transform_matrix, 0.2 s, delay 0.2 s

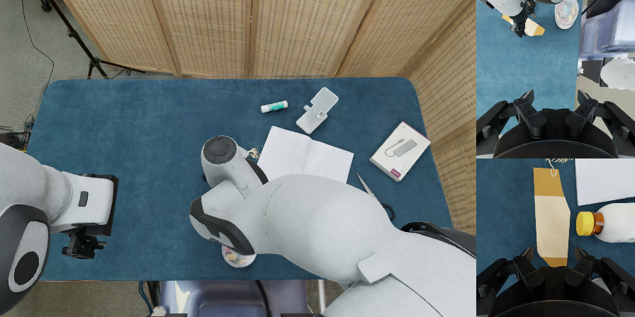R 459 23 31, -1 0 -100, -49 -87 0, 80. L 329 255 310, 0 -1 -100, -100 -1 0, 85. Camera 245 -13 868, 36 0 -93, 0 -100 0
right matrix: 0.869 -0.494 -0.012 0.459 -0.494 -0.869 0.002 0.023 -0.011 0.004 -1.000 0.031; gripper: 0.080
left matrix: 0.013 -1.000 -0.001 0.329 -1.000 -0.013 -0.014 0.255 0.014 0.001 -1.000 0.310; gripper: 0.085

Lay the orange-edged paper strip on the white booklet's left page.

right matrix: 0.869 -0.494 -0.005 0.460 -0.494 -0.869 -0.002 0.024 -0.003 0.005 -1.000 0.020
